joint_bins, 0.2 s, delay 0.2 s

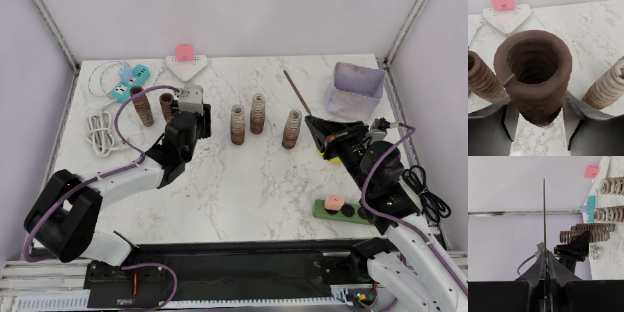R joints 21 39 31 7 0 90, 272 -154 302, 92 38 -1, -1 -1 -100, 3. L joints -34 82 41 26 -27 -6, 384 131 171, 97 -11 -23, -12 -99 -1, 47. Camera -184 15 936, 49 1 -87, 2 -100 -1

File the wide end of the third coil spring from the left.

131 130 128 130 126 128 0 133 110 121 111 160 134 9
